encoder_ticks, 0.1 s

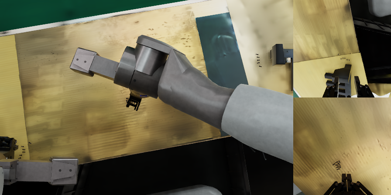R joints 74 7 -106 -56 71 62 12, 476 -20 31, 4 4 -100, 84 -54 1, 2. L joints -101 57 128 -114 -11 40 -49, 378 257 109, 16 5 -99, -96 23 -14, 34. Camera 298 -6 968, 17 -3 -98, -19 -98 0
2893,2131,842,1414,2853,2752,2190,2,903,2695,3501,751,1921,2503,1495,34

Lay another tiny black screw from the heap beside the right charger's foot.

2943,2225,773,1321,2790,2711,2261,0,903,2695,3501,751,1921,2503,1495,35
